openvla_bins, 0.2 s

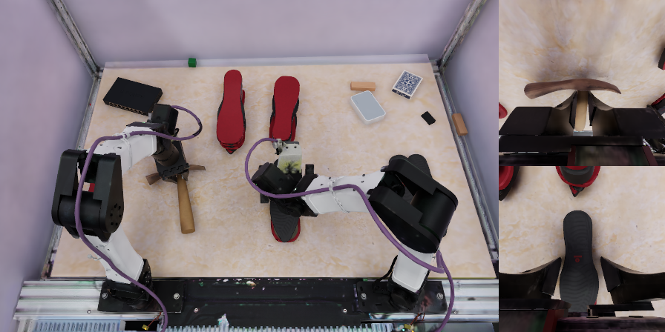R 98 62 1030, 4 -28 96, 100 -2 -5, 86. L -193 30 1051, 7 27 96, 95 -30 1, 22. Camera 956, -3 -49 -87

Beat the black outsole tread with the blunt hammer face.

128 128 128 128 128 128 252 128 128 128 128 128 128 0
